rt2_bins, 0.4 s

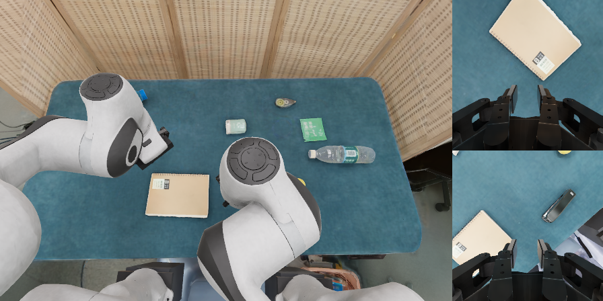R 258 -25 252, 3 0 -100, -66 -75 -2, 28. L 386 220 207, 0 0 -100, -69 72 0, 28. Camera 142 8 875, 37 0 -93, 3 -100 1

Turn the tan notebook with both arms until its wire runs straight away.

0 114 164 100 128 128 166 228 134 125 104 127 128 90 226
